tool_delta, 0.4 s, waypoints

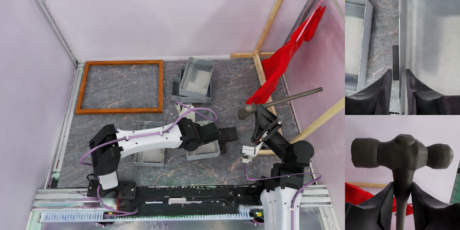R 279 672 383, -64 -11 76, -13 -96 -25, 26. L 34 855 362, -9 77 63, 99 2 12, 21. Camera 998, -1 88 48, 100 2 0

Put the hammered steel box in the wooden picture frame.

R499507499498500497474 L502505497498500501479
